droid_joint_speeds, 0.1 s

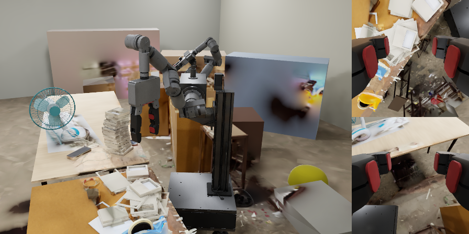R joints 132 38 134 111 137 -101 -136, 298 -465 368, 77 0 -63, -1 -100 -1, 106. L joints -79 50 94 -20 -129 128 85, 296 750 326, 1 0 -100, -59 -81 -1, 106. Torso joints 508. Base. Head 8 38. Camera 47 2182 950, 6 -94 -34, -100 -7 0

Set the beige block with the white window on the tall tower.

[0.00, 0.00, 0.00, 0.00, 0.00, 0.00, 0.00, 0.00, 0.00, 0.00, 0.00, 0.00, 0.00, 0.00, 0.00, 0.00, 0.000, 0.041, -0.025, -0.05, 0.00, 0.00]
